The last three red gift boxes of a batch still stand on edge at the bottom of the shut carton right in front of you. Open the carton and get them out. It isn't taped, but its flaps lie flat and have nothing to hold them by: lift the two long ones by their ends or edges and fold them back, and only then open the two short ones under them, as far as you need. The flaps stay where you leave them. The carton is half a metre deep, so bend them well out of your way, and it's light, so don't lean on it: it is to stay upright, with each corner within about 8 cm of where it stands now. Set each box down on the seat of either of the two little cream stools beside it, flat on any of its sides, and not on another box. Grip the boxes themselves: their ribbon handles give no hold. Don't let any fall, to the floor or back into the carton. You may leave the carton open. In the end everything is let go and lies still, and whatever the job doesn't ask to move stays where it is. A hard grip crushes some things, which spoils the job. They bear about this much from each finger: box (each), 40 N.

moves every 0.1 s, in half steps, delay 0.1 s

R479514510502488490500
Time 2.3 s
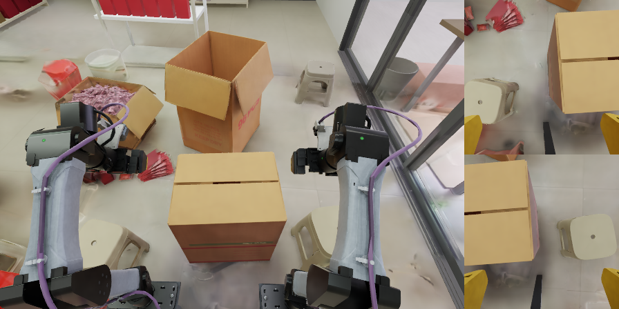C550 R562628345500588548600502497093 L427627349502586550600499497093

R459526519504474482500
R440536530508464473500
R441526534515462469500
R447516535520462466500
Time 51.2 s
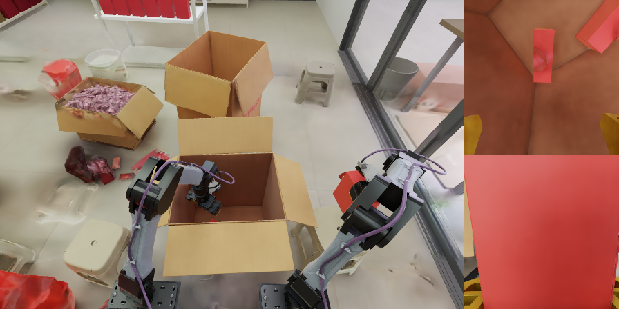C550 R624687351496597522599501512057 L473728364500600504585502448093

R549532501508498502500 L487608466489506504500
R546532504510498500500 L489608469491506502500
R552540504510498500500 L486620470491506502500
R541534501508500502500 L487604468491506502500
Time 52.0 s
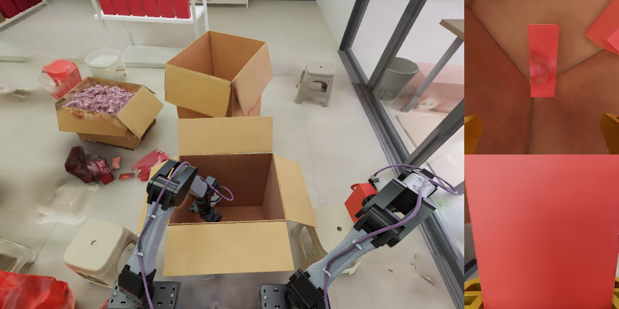C550 R639701348498597523599500510057 L471754362499600501585501447093

R505550507507498504500 L488594481496504501500
R498546510507498504500 L491588484
R493548511507498504500 L491590486
R486552507505498505500 L487586477494504501500
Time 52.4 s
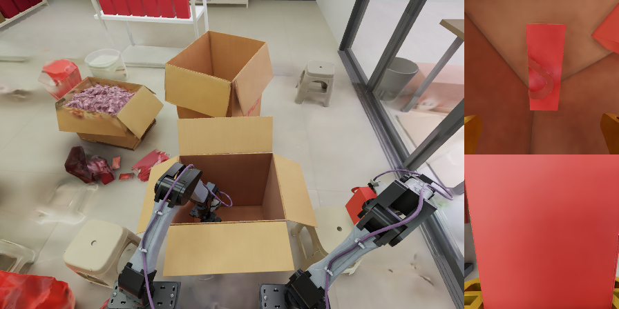C550 R642708348499597524599498510057 L471765363500600502585502447093

R483550504505498507500 L484574472491504502500
R483536504505498507500 L486558472491504502500
R482532506505498507500 L488542473493504503500
R483530504505498507500 L489534469491504502500
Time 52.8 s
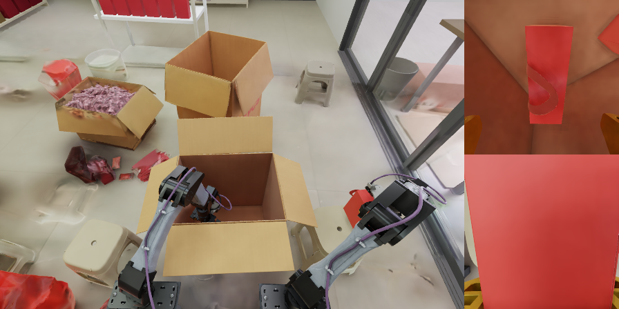C550 R642713348499597524599498510057 L471770363500600503585502447093

R481534504505498507500 L487532466491504502500
R477536501504498509500 L488532464491504502500
R477536501504498509500 L488534464491504502500
R479532503504498509500 L487530466491504502500
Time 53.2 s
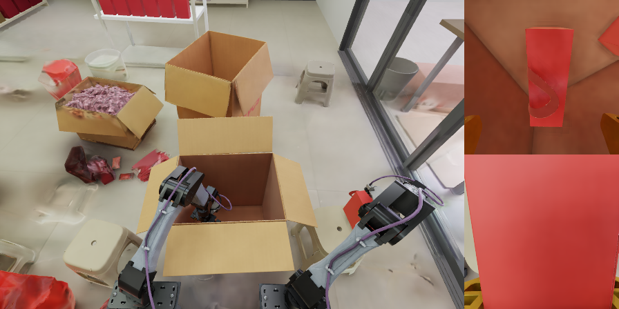C550 R642716348500597524599498510057 L470772363500600503584502446093

R479530503504498509500 L490520473491502502500
R479524501504498509500 L496508483
R479520501502498509500 L498500491
R477516501502498509500 L498500491
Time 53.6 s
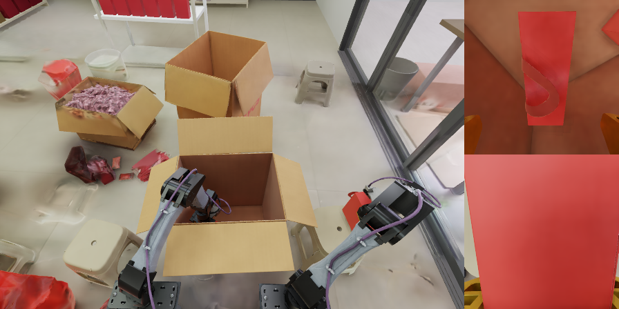C550 R642718348500597524599498510057 L469774360499600500584501446093

R477514501502498509500 L498500491
R479514501502498509500 L498500491
R477514501502498509500 L498500491
R479512501503498507500 L499500494
R484510500503498507500 L499498496
R491504502
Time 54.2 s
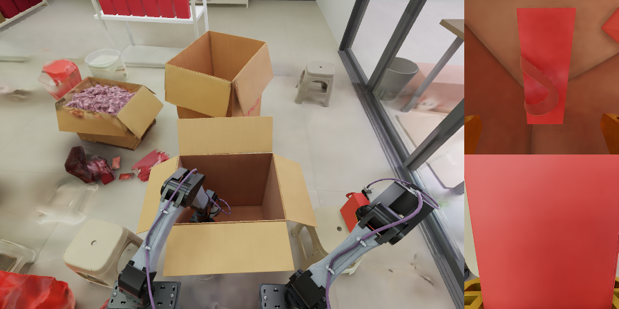C550 R640720348496597525599501510057 L469774359499600499584501446093

R499498504
R500498502
R502498502
hold
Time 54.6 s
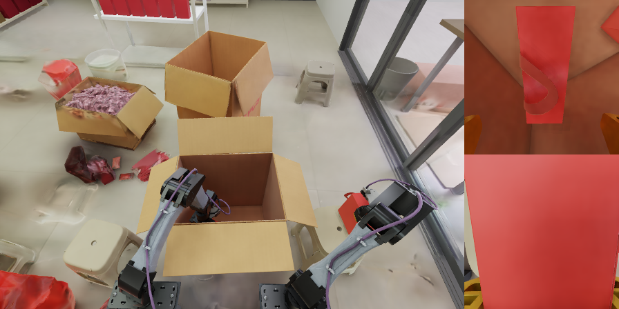C550 R639720348495597526599502511057 L469774359499600499584500446093

hold
R500504498 L504528501
R497512497 L507558504500502500500
R497512497 L509556504
R493518494 L511568507
R493520494 L515570516
R493518494 L519578527507502495500
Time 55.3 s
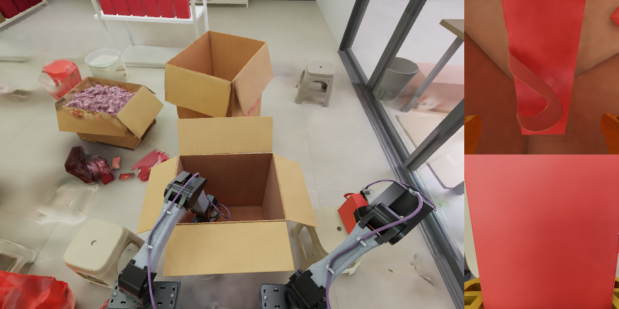C550 R639722348496596526599501511057 L468785357498600496584500446093

R495512495 L514578520507502497500
R498506498498500500537 L513568515507502497500
R498504498500500500537 L514560518509502498500
R498504498498500500522 L513538523509502496495
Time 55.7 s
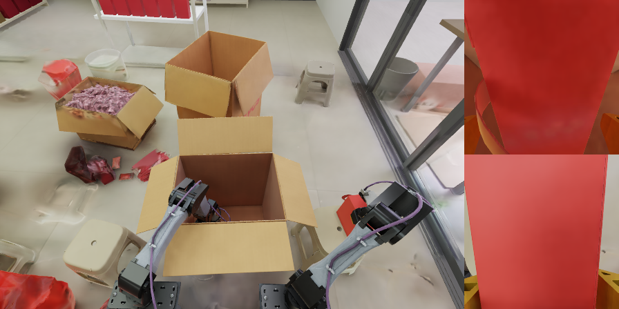C550 R638723348496596526599501511092 L468796357497600495584499446093

R498504498 L515520526509502496495
R497504495 L515508524509502496491
R497504495 L517506524509502496491
R499504496 L514506522509502496491
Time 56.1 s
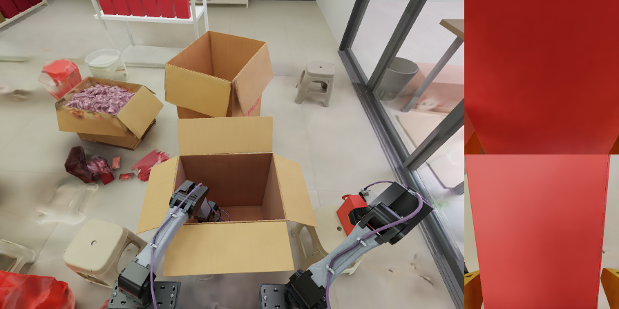C550 R638723348496596526599501511092 L468798357498600495584499446082

R499504496 L514506522509502496491
R501502496 L513504517507502497491
L508504510504502499491
L505504503502502498491
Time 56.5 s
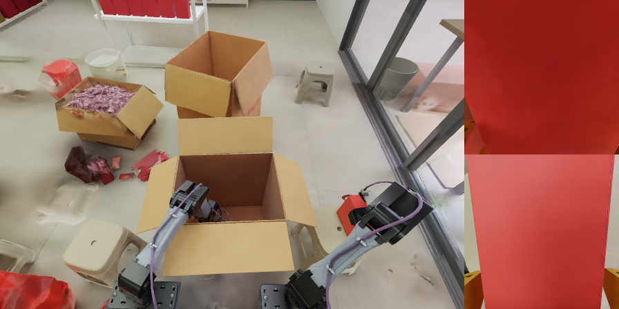C550 R638723348496596526599502511092 L470799360499600499584500446070

L502502498500500500491
L501502496500500500491
L500500498500500502491
L500500498500500502491
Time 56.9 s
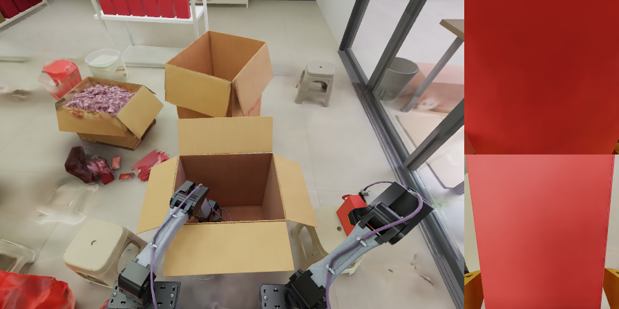C550 R638723348496596526599502511092 L470799360500600499584500445058

L500500498500500502491
L498500498500500502495
L500500500500500502495
R505470503 L498500500500500502495
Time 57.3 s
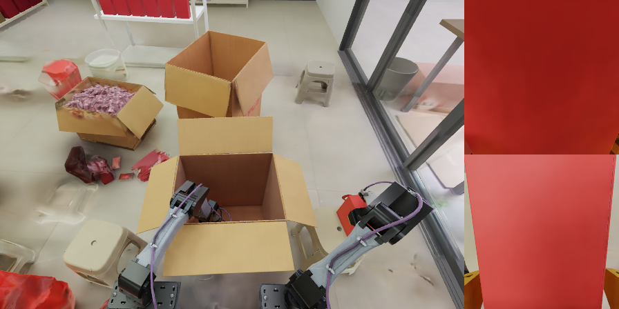C550 R638723348496597526599501511092 L470799360500600499584500445057

R508440508 L498500500500500502505
R510438508
R511412513
R510394512
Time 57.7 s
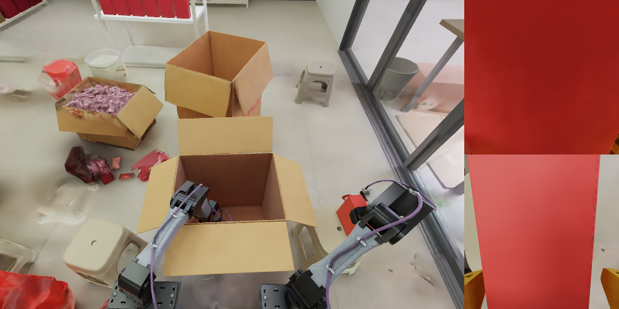C550 R639720348495597525599502511092 L470799360499600499583500445057

R508400510
R486392515503494495500
R459388519503488495500
R443384524503482495500
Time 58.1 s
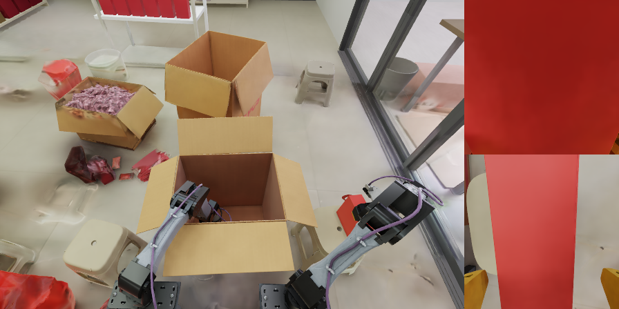C550 R639713349494597524599503512092 L470799360499600499583500445057

R429386525501478494500
R422396519501476496500
R417404512498476498500
R438422504498484498500
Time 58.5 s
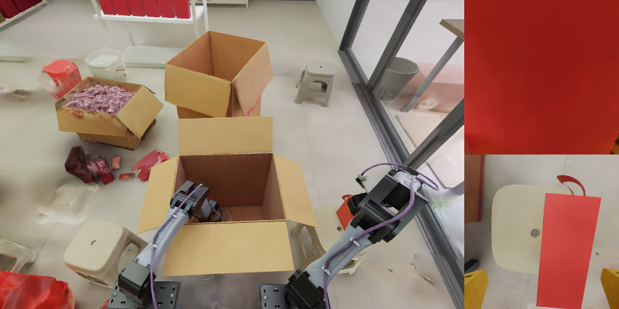C550 R628702354492597523597502524092 L470799360499600499583500445057

R439420507499484496500
R435418506499482496500
R422410509499478496500
R437418506501484496500
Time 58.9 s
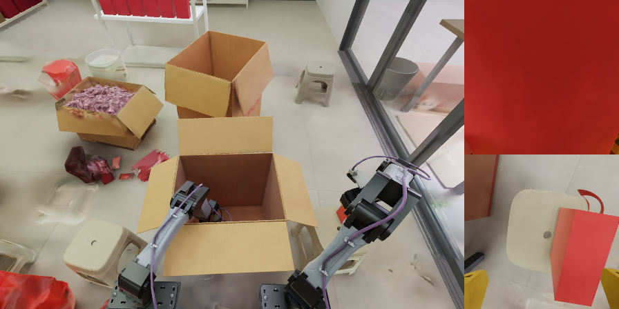C550 R619696356491598520595502532092 L470799360499600499583500445057

R435416506501484496500
R432418501498482498500
R426416502498480498500
R434422502500484498500
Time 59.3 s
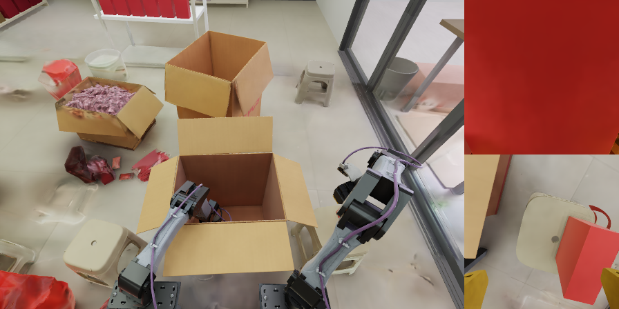C550 R610690358489598518591502541092 L470799360499600499583500445057

R444422502503486497500
R455426498503488497500
R457428499503490497500
R461430501503490495500
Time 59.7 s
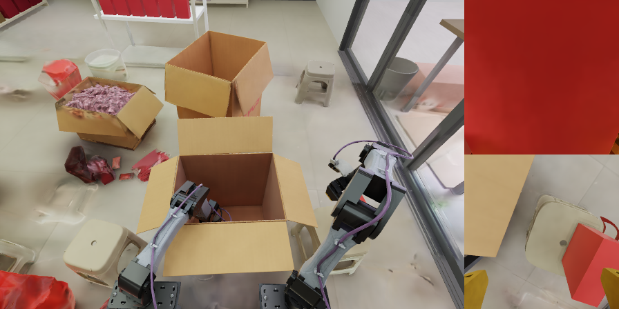C550 R603686359487598515588504547092 L470799360499600499583500445057

R467428503506490493500
R475428503508492494500
R479428503508494494500
R481430504508494494500
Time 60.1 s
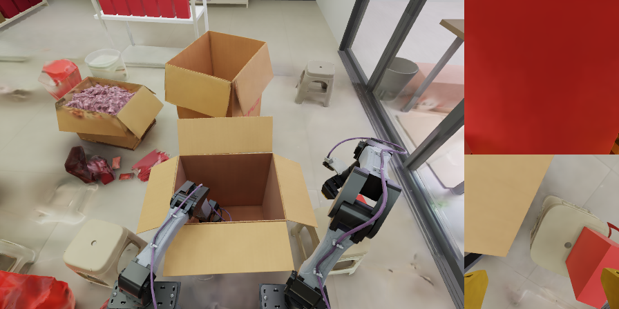C550 R599683360487598513586505550092 L470799360499600499583500445057

R479432503508494494500
R477432501508494494500
R482436500508496494500
R488438499508498494500
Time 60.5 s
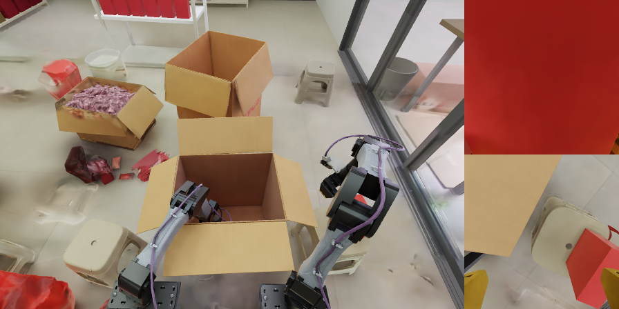C550 R597682360486598512585505552092 L470799360499600499583500445057

R494440501510498494500
R494442501510498494500
R494444501510500494500
R494444501510500494500
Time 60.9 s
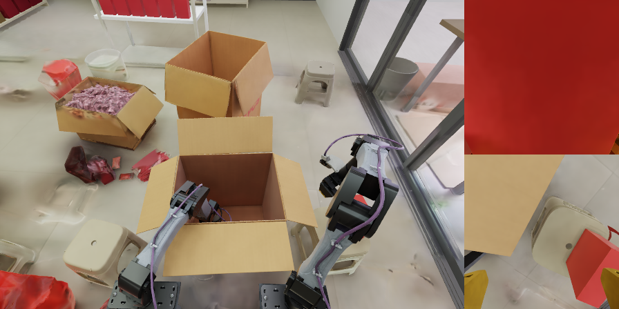C550 R597681360487598513585505552092 L470799360499600499583500445057

R494450501510500494500
R496464501507500497500
R498486500
R498504498
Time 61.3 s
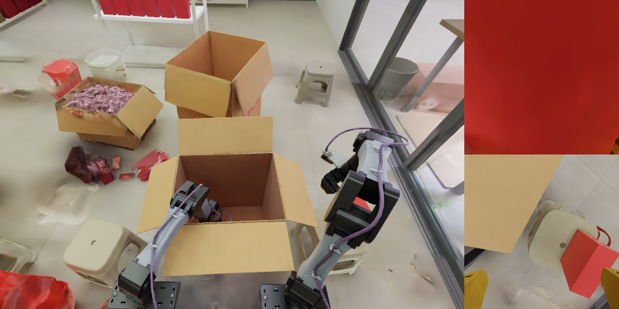C550 R596673361490598518585499553092 L470799360499600499583500445057

R498510498
R500510500
R500510500
R500510500
R500510500
R500510500
R500510500
R500510500
R500510500
R500510500
R498510500
R498510500
R498508502
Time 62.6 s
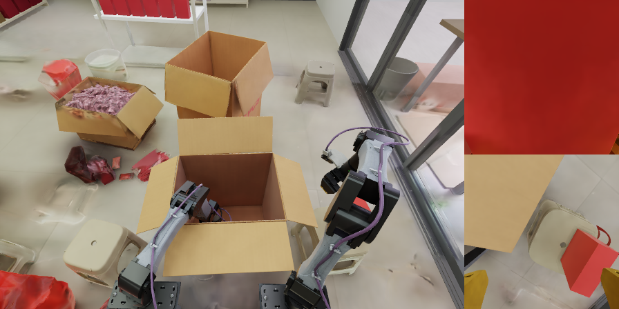C550 R596674360489598517585500553092 L470799360499600499583500445057

R500504502
hold
hold
hold
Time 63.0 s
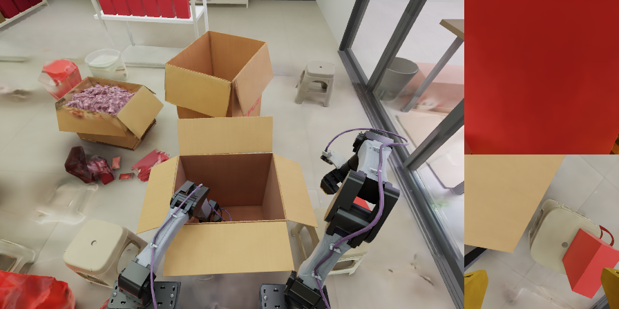C550 R596674360489598516585501553092 L470799360499600499583500445057

R501498504 L500480502
R501498504 L501460504
R501498504 L501434506
L504406517
L512384536507500495500
L517374545509500496500
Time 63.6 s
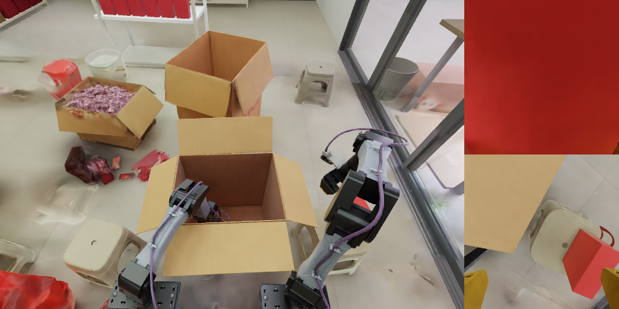C550 R596674360488598516585501553092 L468792355497600494583499445057

L517390543512500494500
L516394540512500494500
L513392534509500496500
L512400527507500495500
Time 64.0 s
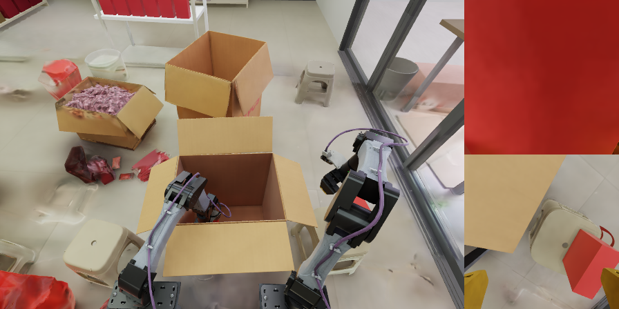C550 R596674360488598516585501553092 L469779357497600495583500445057

L514392536509500496500
L513388542509500496500
L512384540509500496500
L509380541509500496500
